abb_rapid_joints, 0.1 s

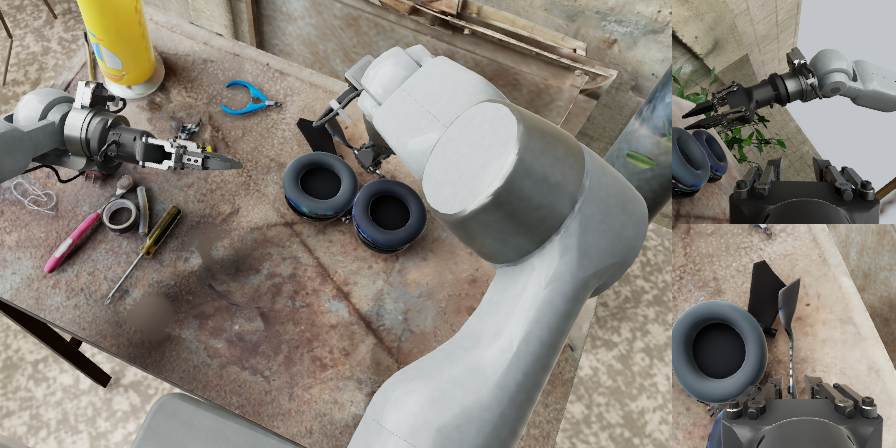R joints 45 81 -121 68 102 -28 -19, 638 -65 53, 24 15 -96, 88 -45 15, 27. L joints 16 -43 40 -62 -89 24 75, 488 95 178, 7 -99 14, -57 7 82, 38. Camera 102 -208 960, 41 16 -90, 36 -93 0
T_ROB_R: MoveAbsJ [45.2,81.1,-121.1,68.1,102.2,-27.8,-19.0], vmax, fine, tool0;
T_ROB_R: g_MoveTo 26.7;
T_ROB_L: MoveAbsJ [16.0,-43.2,39.7,-62.0,-88.6,23.5,74.8], vmax, fine, tool0;
T_ROB_L: g_MoveTo 37.5;

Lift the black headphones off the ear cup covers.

T_ROB_R: MoveAbsJ [43.0,81.9,-121.1,66.1,102.2,-27.2,-18.6], vmax, fine, tool0;
T_ROB_R: g_MoveTo 26.1;
T_ROB_L: g_MoveTo 37.7;
